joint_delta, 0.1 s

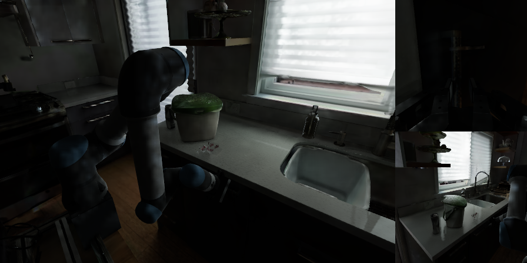R joints -243 -43 134 -199 -48 25, 471 -269 -79, 69 10 -71, -70 -11 -70, 26. Camera -52 -702 543, 60 67 -44, 74 -68 -2

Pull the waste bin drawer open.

R470465532548470451499
